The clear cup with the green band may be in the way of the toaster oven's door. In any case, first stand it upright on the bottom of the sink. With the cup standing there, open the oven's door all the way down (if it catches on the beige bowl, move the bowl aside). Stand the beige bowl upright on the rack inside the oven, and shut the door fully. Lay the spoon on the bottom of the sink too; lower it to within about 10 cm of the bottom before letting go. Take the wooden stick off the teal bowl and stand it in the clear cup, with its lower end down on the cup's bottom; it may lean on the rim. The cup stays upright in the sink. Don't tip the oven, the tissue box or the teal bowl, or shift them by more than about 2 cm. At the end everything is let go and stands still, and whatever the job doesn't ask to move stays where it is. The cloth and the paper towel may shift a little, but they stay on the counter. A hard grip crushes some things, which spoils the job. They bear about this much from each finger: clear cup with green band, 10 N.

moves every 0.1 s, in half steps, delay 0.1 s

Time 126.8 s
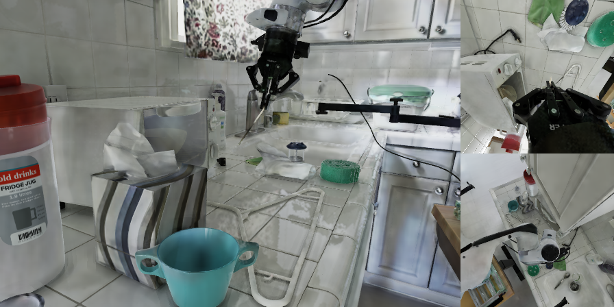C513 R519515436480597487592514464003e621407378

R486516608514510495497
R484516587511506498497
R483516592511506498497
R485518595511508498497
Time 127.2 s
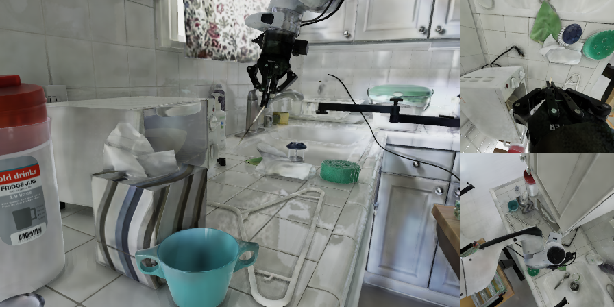C513 R521515449483598494591513461003e619408382

R486516608512510497497
R483518589508506499497
R483518592511506498497
R484520597511508498497
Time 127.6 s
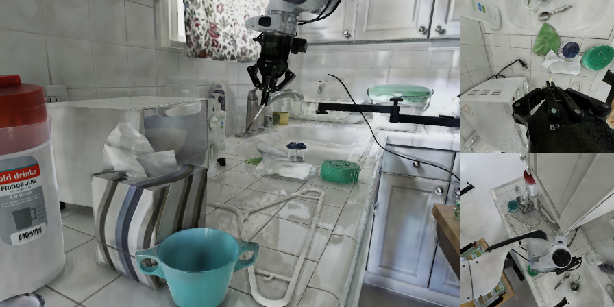C513 R522515460486599501590513458003e617410386

R488518609512508497497
R484520590510506497497
R485520593510506497497
R485522595512508497497
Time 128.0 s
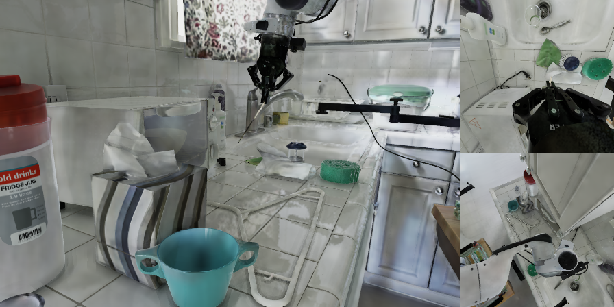C513 R524514471489599507588513455003e615412390

R487520607514508495497
R487520587510506497497
R484522590510506497497
R485524595511506495497
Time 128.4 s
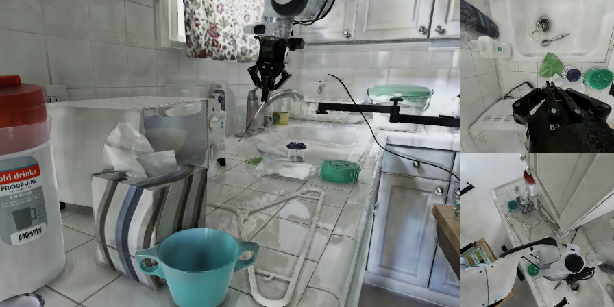C513 R525514484493599515586514452003e613415395

R486522601512508494497
R485524585510506497497
R484524577508504496497
R485524568506504495497
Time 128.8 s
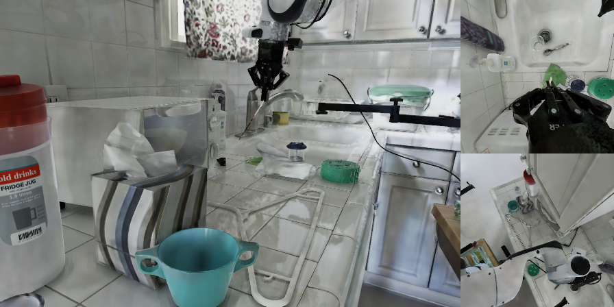C513 R526514495495598521585515449003e610418399

R484522563506504495497
R485522555505502496497
R485522548
R487524542502502497497
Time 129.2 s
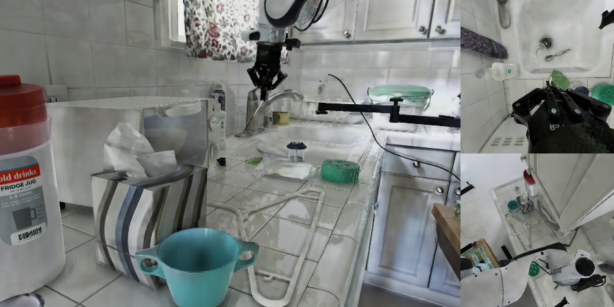C513 R526514502498597524584515448003e608420401

R487524538
R489524536502502497497
R488524533
R488524533502500497497
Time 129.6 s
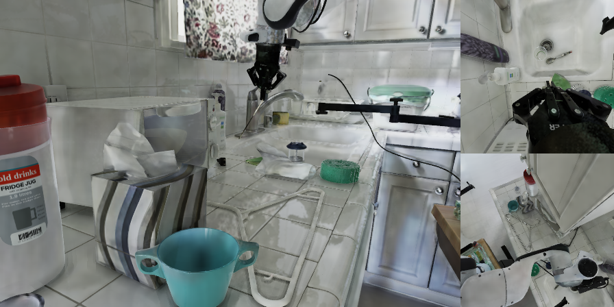C513 R527514505499597526583515447003e607422403

R487524528
R486524522
R485524517
R486524512
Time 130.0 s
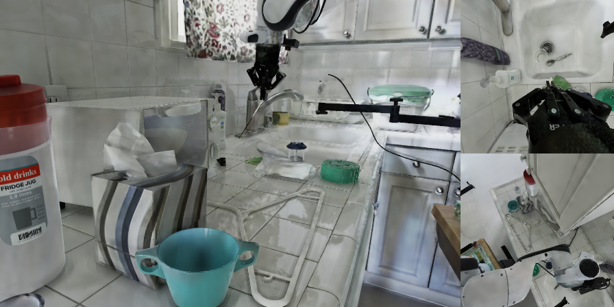C513 R527514507499596527583515447003e606423404

R486522512
R489522512
R491516509
R495508506
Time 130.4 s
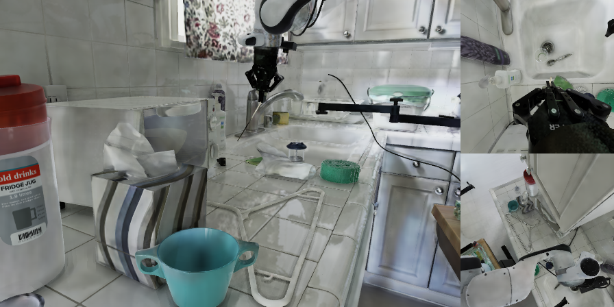C513 R525517509500596527583515447003e605424405

hold
R500494500
R502494497
R504496495
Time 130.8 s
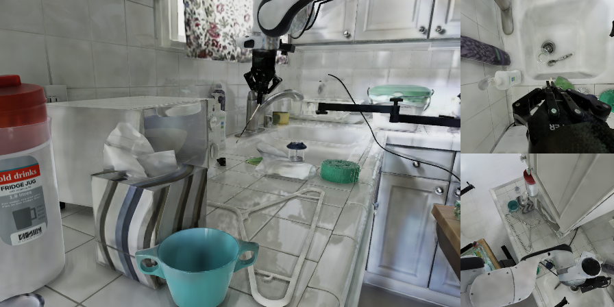C513 R525517509500596527583515447003e604426406

R504498495
R504498495
R504498495
R504498495
R504498495
R504498495
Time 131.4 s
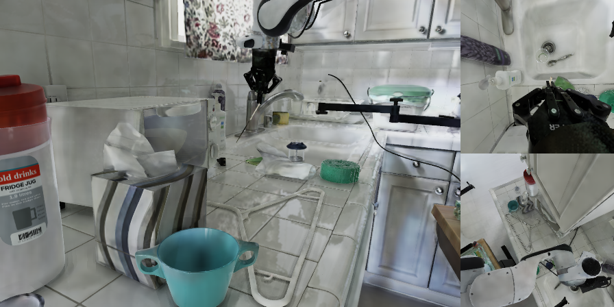C513 R525517510500596527583515447003e604426406

R504498495
R504498495
R504498495
R504500495
R502502497
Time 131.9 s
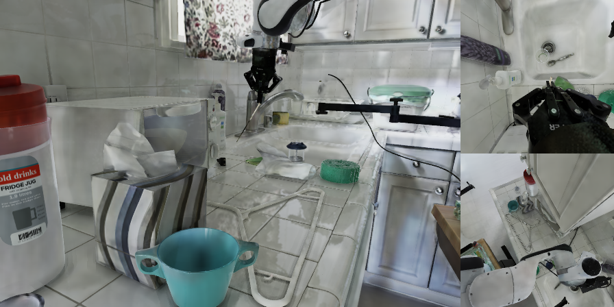C513 R525517509500596527584515447003e604425406

hold
hold
hold
hold
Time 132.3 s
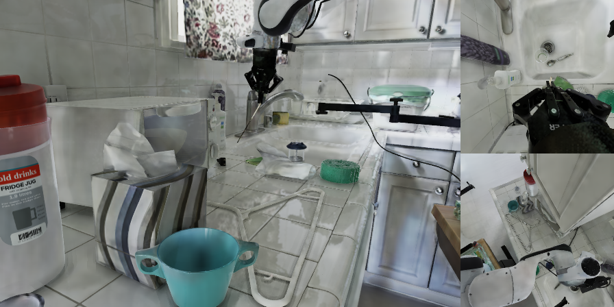C513 R526517509501596527584514447003e604425406

hold
R508504530508498496497
R515508561514494488497
R521512587521492481497
R509512576519492484497
R501518587522492484497
R497520596523490482497
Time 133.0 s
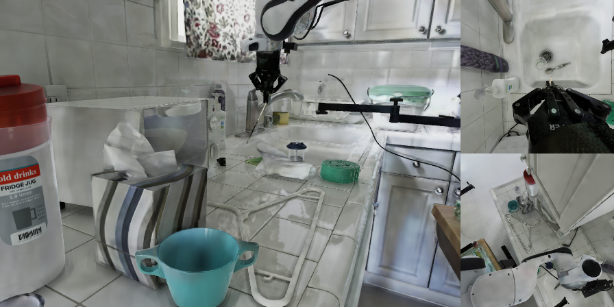C513 R531517517507594533586511450003e603427408

R501520612525488479497
R495518593521492485497
R497520596522490484497
R498520602524490480497
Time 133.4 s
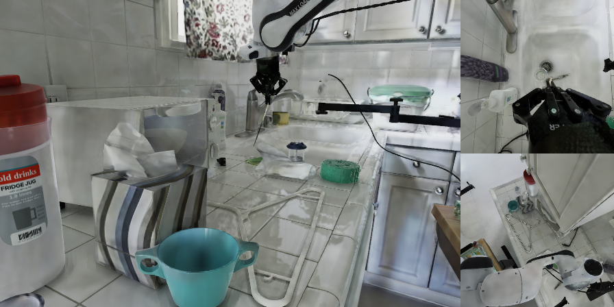C513 R534519527513591540589508454003e600432411

R501520612528488478497
R501534614528488478497
R500550613527488480497
R496556601523490482497
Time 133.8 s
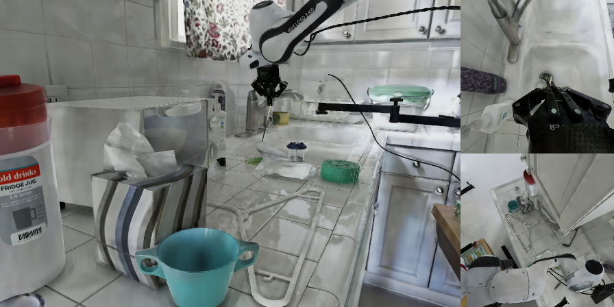C513 R538521539520584550591503459003e597438415

R491572585521492485497
R486582571518492488497
R482574556515494493497
R480582545512496497497
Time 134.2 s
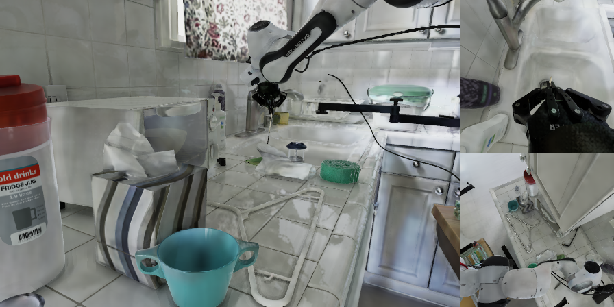C513 R540533548524579556593499463003e594448420

R480586538511498498497
R481574533510500500497
R483582530510500500497
R483588530509500501497
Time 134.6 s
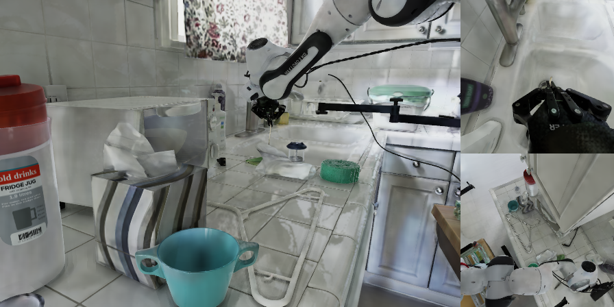C513 R540542550525579556593498463003e592455422

R483574527509500501497
R483576527509500501497
R481574526510500503497
R482556524510500503497
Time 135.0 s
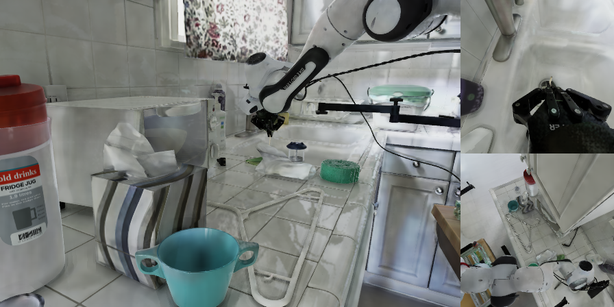C513 R540554551525579556593497463003e591462424

R482556524510498503497
R484550523508498503497
R485548521508500503497
R485538521508500503497
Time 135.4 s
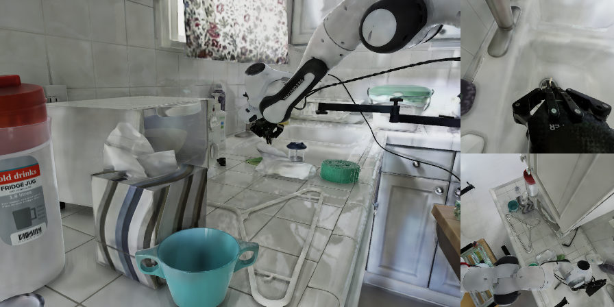C513 R540561551525578557593497463003e590467425

R485534521509500504497
R486532519509500504497
R486532519508500503497
R487532518508500503497
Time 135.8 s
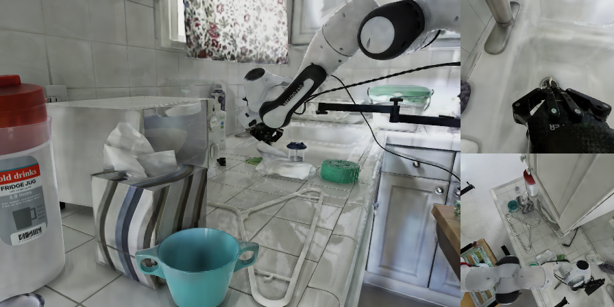C513 R540564552525578557593497463003e590470426

R487532518508500503497
R487534518508500503497
R487530518508500503497
R487524518508498503497
